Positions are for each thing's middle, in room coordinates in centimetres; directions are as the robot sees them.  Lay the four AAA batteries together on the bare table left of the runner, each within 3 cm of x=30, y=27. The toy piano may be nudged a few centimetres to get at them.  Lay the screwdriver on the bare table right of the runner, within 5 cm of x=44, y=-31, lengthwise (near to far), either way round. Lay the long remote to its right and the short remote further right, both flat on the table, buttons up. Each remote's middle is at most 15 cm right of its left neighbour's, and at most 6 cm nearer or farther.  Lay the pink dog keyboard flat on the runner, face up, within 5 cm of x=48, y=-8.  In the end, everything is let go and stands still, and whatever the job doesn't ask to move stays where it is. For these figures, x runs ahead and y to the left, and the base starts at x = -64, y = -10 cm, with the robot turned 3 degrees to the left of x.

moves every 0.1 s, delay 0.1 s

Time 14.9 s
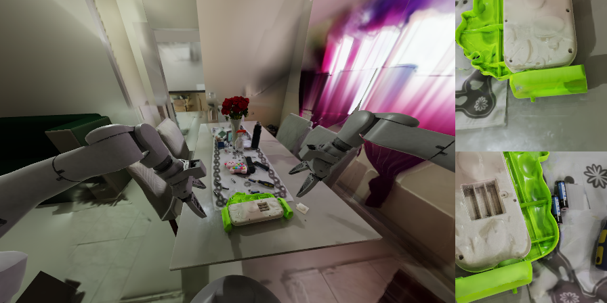C531 R576613361465592517512486598119e628553268 L473613339535592518514514402119e381540275 E500530

B521509498
B521509498
B521509498
B521510499
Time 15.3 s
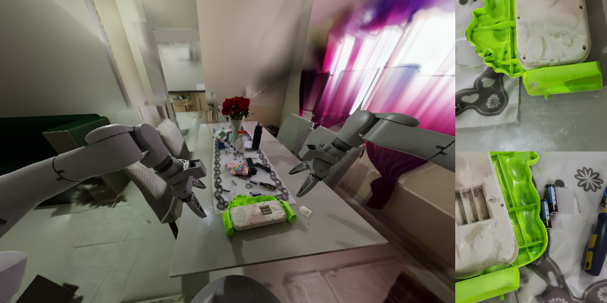C531 R577614364465592517512486598119e629554271 L474614342535592518514514402119e383541278 E500530

B521510499
B521510499
B521509498
B521509498
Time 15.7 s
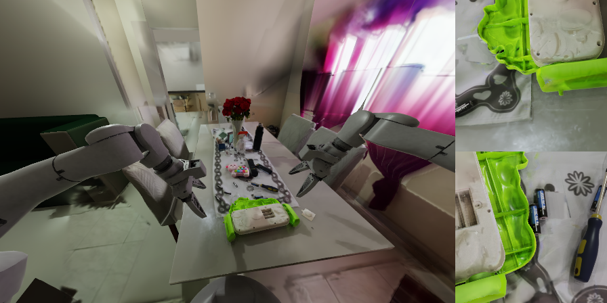C530 R577614364464592517512486598119e630554271 L474614341535592518514514402119e383540276 E500530

B521509498
B520509499
B520509499
B520509498
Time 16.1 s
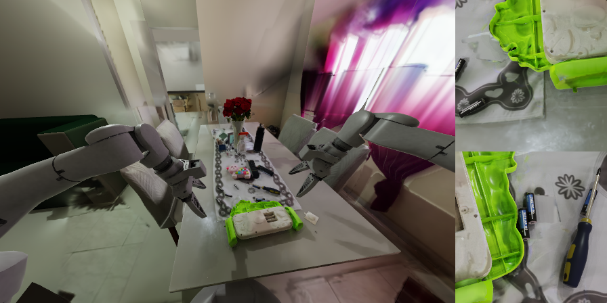C530 R574615359465592518513486598119e626555266 L471615338535592518513514402119e379542275 E500530

B521510498
B521510498
B521510499
B521510499
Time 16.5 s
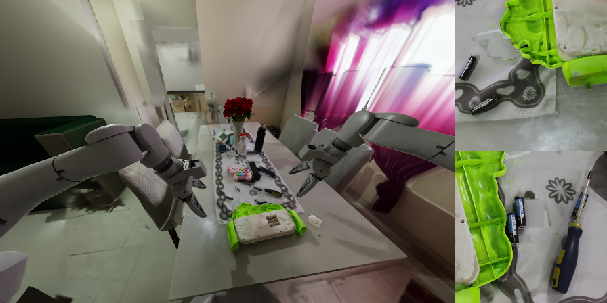C530 R577615364464592517511486598119e630555272 L474615340535592518515514402119e383542275 E500530

B521509499
B521509499
B521509498
B521509498
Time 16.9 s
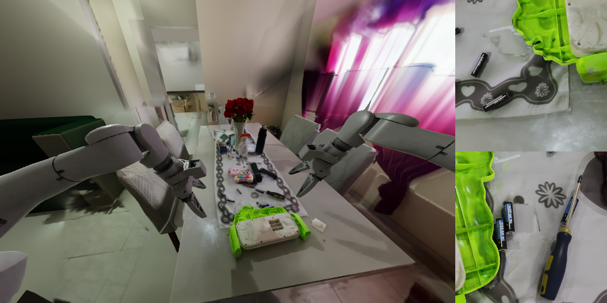C531 R581615362465592517512486598119e633555270 L477614340535592518514514402119e386541276 E500530

B521509498
B521509499
B521510499
B521510499
